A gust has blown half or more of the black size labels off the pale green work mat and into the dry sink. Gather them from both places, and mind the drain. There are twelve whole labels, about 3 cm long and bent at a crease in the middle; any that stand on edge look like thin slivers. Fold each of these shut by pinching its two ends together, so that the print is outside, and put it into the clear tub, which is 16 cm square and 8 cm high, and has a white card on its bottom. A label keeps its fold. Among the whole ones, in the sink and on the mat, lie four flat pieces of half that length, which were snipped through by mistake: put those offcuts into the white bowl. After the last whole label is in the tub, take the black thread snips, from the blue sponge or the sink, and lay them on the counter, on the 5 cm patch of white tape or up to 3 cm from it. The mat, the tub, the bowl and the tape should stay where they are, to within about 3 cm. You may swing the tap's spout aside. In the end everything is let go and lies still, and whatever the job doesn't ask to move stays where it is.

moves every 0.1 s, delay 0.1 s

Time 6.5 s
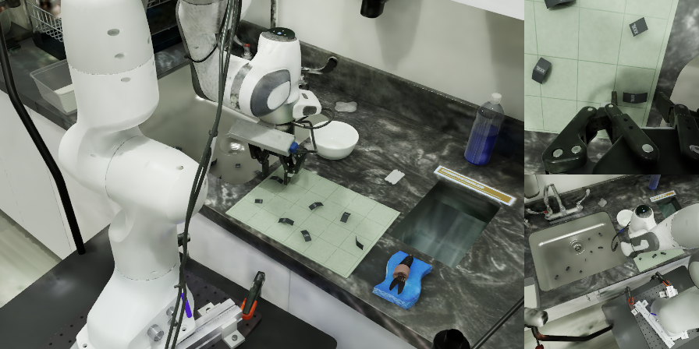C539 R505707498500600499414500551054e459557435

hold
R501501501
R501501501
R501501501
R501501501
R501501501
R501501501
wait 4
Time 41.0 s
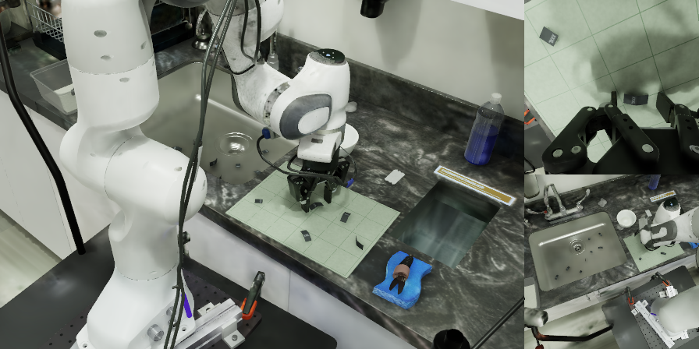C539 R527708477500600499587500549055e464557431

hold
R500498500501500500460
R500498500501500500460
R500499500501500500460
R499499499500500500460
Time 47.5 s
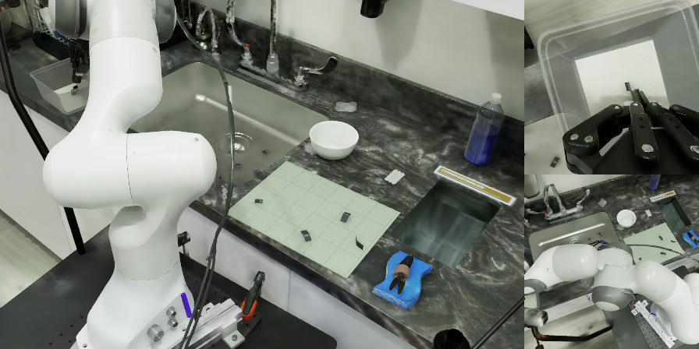C539 R369698592471595488452496588006e431605492

R501506501
R502500501
R503496501
R502496499
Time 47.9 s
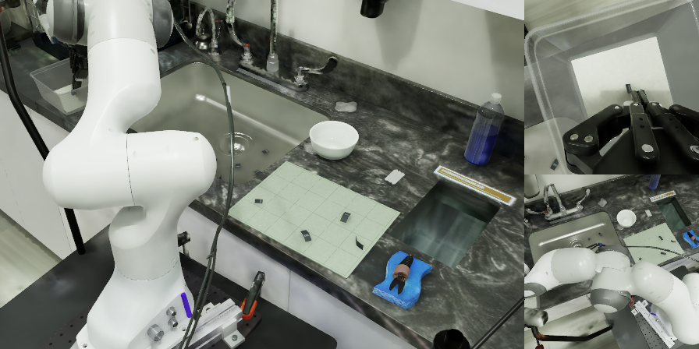C539 R368702593473595488453497588006e429607492

R502497497
R501499496
R501499496
R501499497
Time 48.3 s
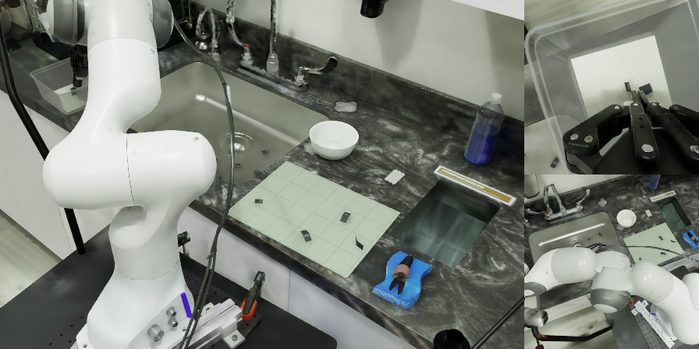C539 R369701593473595488453498588006e429607492

R501499497
R501499497
R501499498
R501499498
R501499498
R501499498
R501499498
R501499498
R500499498
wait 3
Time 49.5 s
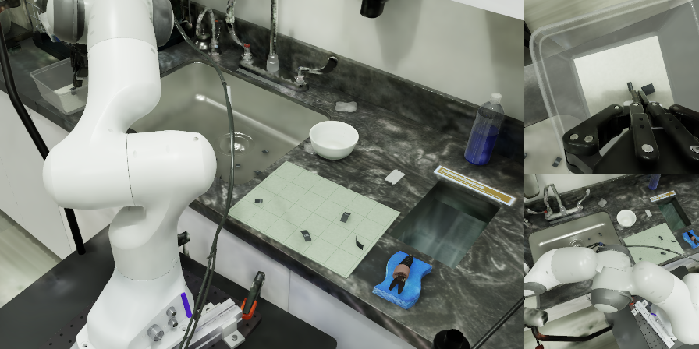C539 R369701592473596488453498588006e430606492

hold
hold
hold
R499500501500500501514
R499499501500500501513
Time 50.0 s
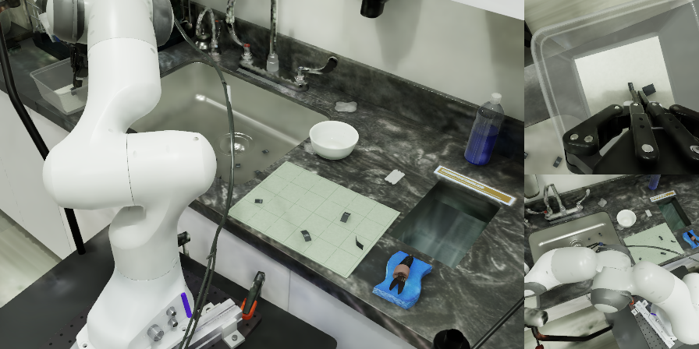C539 R369701592473596488453498588006e430606492

R501494501500500500512
R503489501
R509477500
R514467498
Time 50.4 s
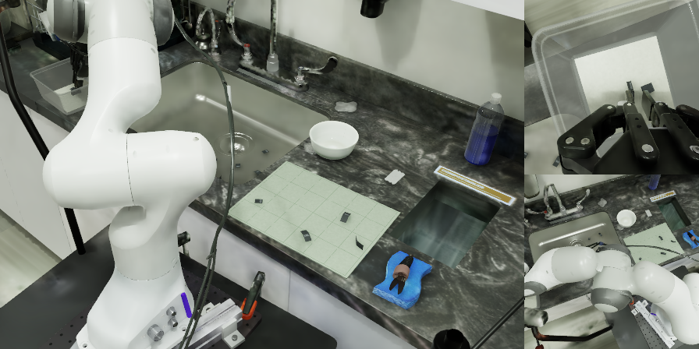C539 R370699593473596488453497588019e431604492

R526456495
R536449493
R555456489499500500536
R571465486499501500536
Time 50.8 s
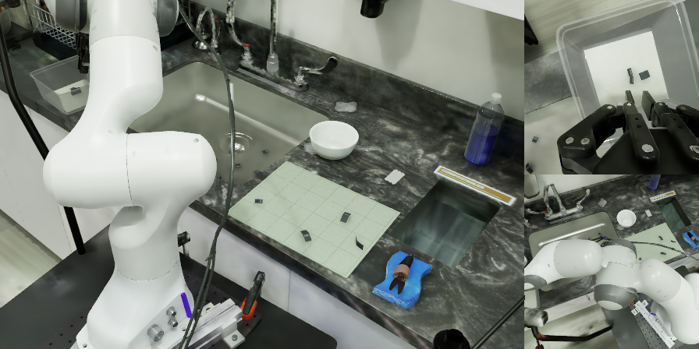C539 R379686594473596489453497588022e435597489

R580482475499501499532
R584495465499501498522
R576503449499502497513
R568507437501502497500
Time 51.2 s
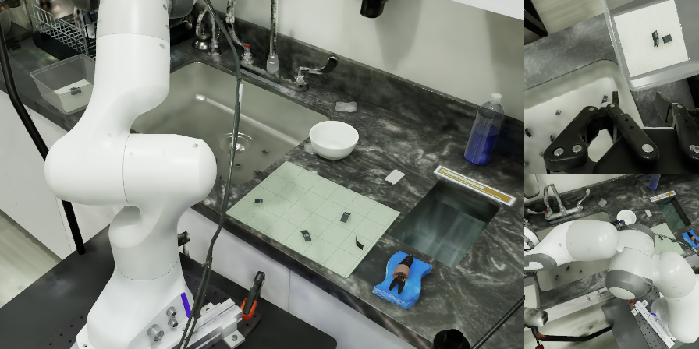C539 R400681589475596488454499589053e443586483

R561508427502503496500
R560506422503503496500
R561504420503503495500
R562503421504503495500
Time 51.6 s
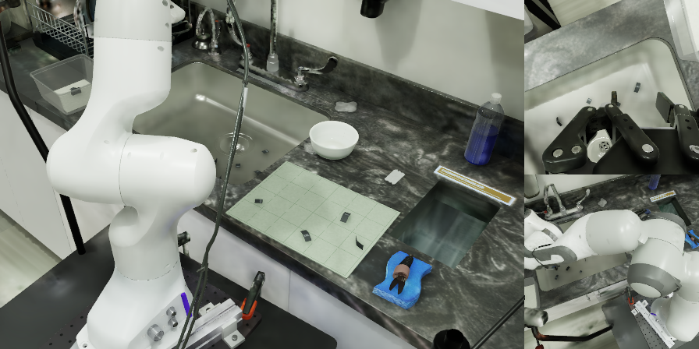C539 R419686570478597488456501590054e449573470

R562502424504504495500
R560502427505504496500
R559501429505504496500
R558500432505503496500
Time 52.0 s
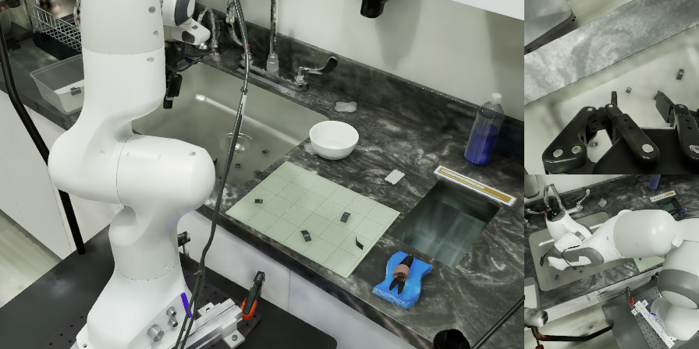C539 R439689547483598489459503591054e450562452

R558500434506503496500
R558499436506503495500
R558499438506503495500
R558498439506503495500
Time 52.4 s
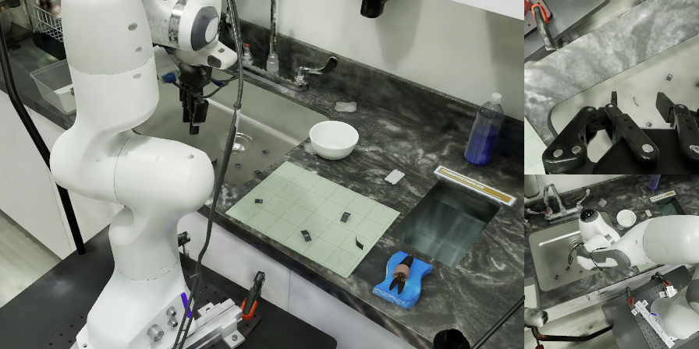C539 R457692525486599490463504593054e450557437

R560498440506502494500
R562498441506501494500
R564498441506501493500
R564498442506501493500
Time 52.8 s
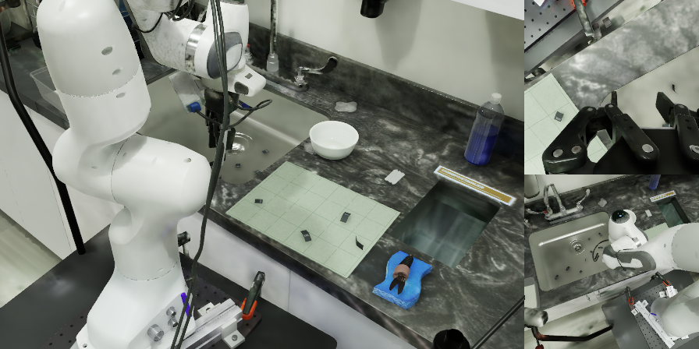C539 R474695503489599492466504594054e448554423

R565498443506501493500
R566497444506501493500
R567497444506500494500
R568497444506500494500
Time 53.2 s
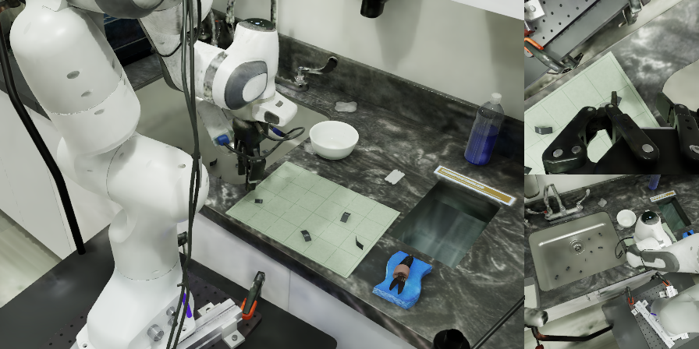C539 R491698482493600495469503595054e446554412

R569498445505500494500
R570498446504500494500
R564503454503500494500
R559507461503500495500
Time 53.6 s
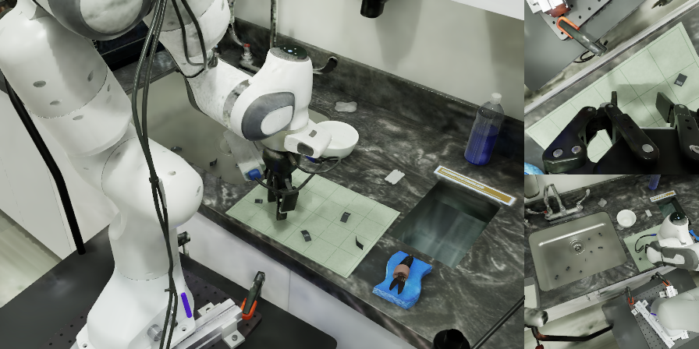C539 R507700462496600498471500596054e444555408

R546512476501499495500
R536516486500499496500
R529512495499498497500
R525507500499498497500
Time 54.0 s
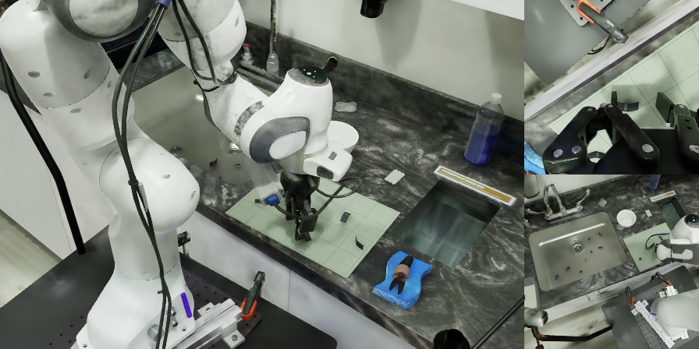C539 R514704454497600501472498596054e447555409

R524501502499499497500
R524497504499499497500
R524495505500499497500
R524495505500499497500
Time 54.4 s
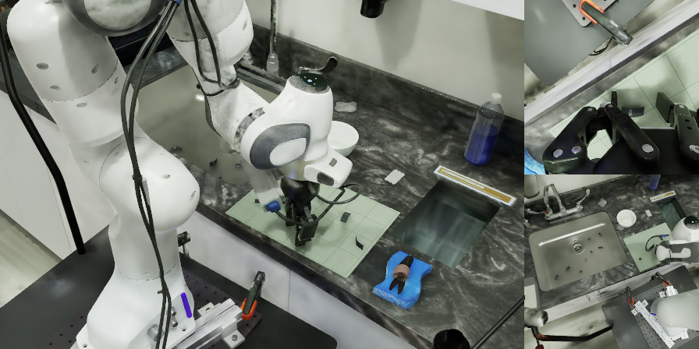C539 R515706453497600500471499596054e451555412

R522496504500499497500
R516498503
R509500503
R503501502
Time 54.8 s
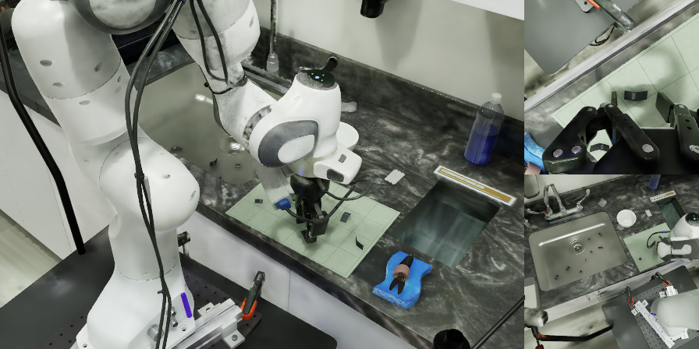C539 R520705453500600501471499596054e452555413

hold
R498500501
R498499500
R498498500
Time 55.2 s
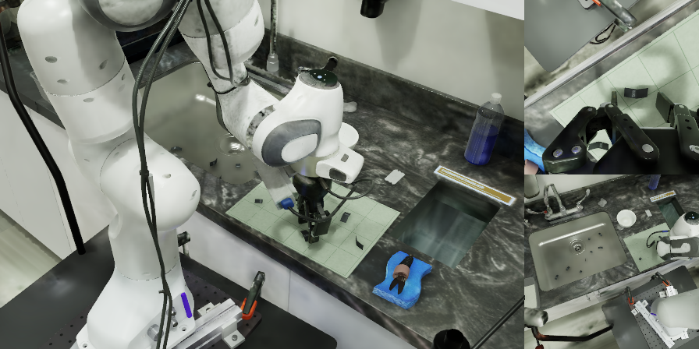C539 R521705454500600500470500595054e454555414

R498498500
R498498500
R498498500
R498498500
R498498500
R498498500
R497499500
R497500499
R497500499
R498500499
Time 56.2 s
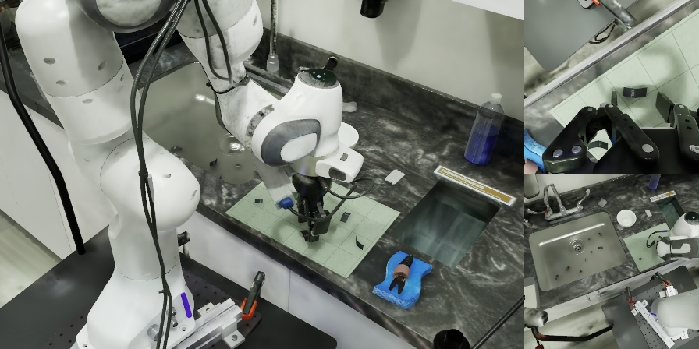C539 R521705454500600500470500595054e453555413

hold
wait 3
R499504499
R498507499
R498508499
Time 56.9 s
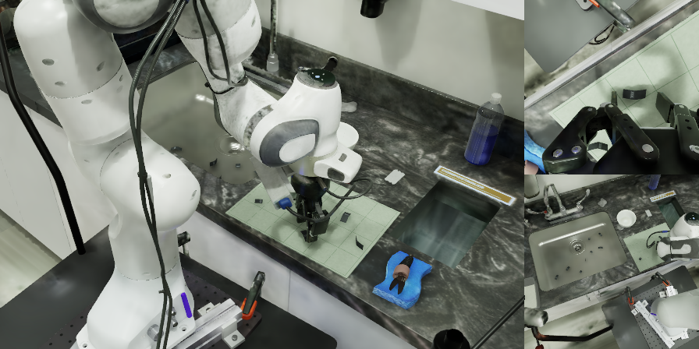C539 R520705454500600501470499595054e453555413

R499509499
R500508500
R502507500
R502506501
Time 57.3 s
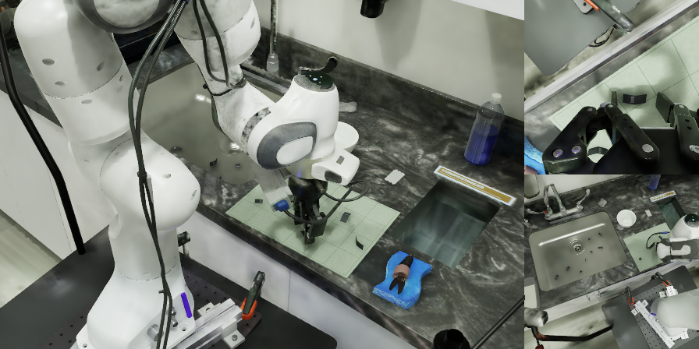C539 R519706453500600501470499595054e453555413

R503506501
R503506501
R503506501
R502505500
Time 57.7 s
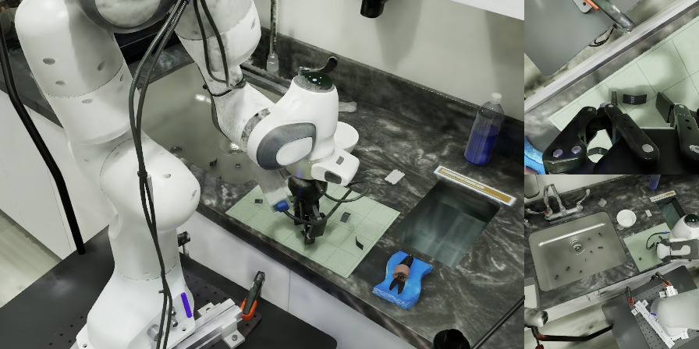C539 R519706453500600501470499595054e453555413

R502504501
R502502501
R502500502
R502499502
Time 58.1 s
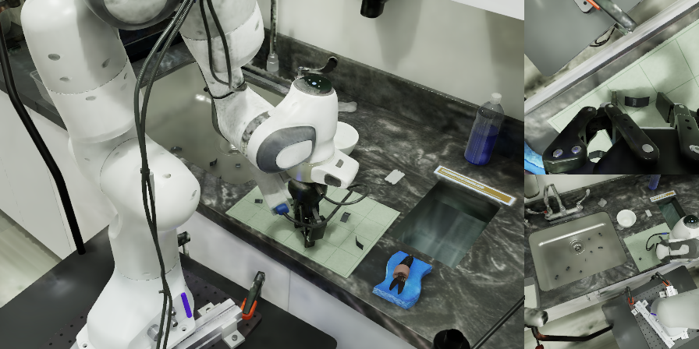C539 R519708453500600500470500595054e455555415

R502498502
R501498502
hold
hold
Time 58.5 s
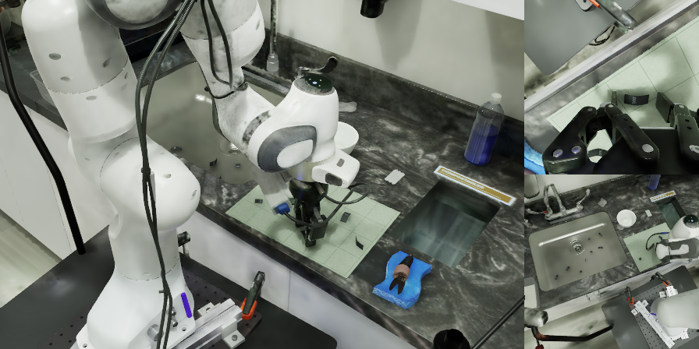C539 R519707454501600500470500595054e455555415

hold
hold
R499500500499501501460
R499500500499501501460
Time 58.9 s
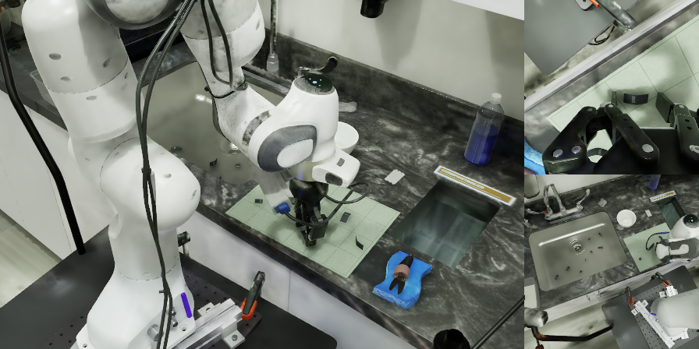C539 R520707454501600500470500595052e455555415

R499500500499500501460
R499500500500500501461
R500500500500500500471
R500500500500500500481
